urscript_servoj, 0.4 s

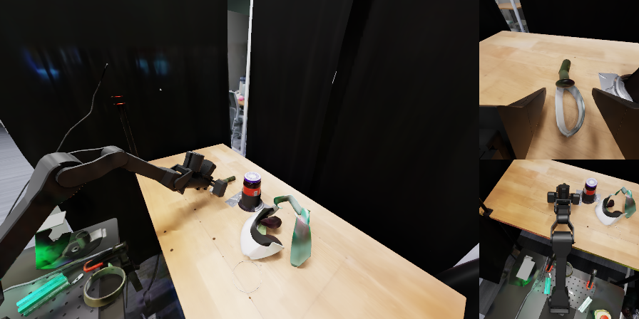R joints 23 138 91 16 0 2, 584 244 57, 79 33 -52, 37 -93 -3, 67. Camera 332 -320 501, 48 74 -47, 85 -53 3
servoj([0.3971, 2.4168, 1.5901, 0.2807, 0.0025, 0.0341])
rq_move(57)

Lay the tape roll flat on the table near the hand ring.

servoj([0.3954, 2.3904, 1.6564, 0.1019, 0.0004, 0.0343])
rq_move(58)
